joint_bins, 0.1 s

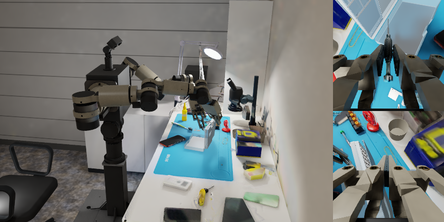R joints 3 94 124 13 -6 58 -53, 635 -119 136, 34 47 -81, 81 -58 0, 0. L joints -145 -107 143 -66 -40 70 19, 545 -7 66, 27 -60 -75, -96 -23 -16, 14. Camera 518 -1775 800, -10 93 -34, 99 10 0

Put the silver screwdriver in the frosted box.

128 128 128 128 128 128 128 0 126 117 130 144 131 120 128 0
